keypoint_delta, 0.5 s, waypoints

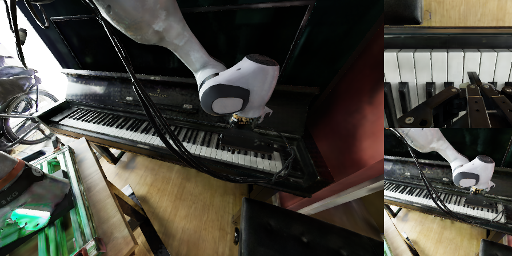R 146 435 294, 0 100 2, -96 0 29, 0. Camera 473, -4 71 71, 100 5 0

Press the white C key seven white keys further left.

R402492520499499497499499497
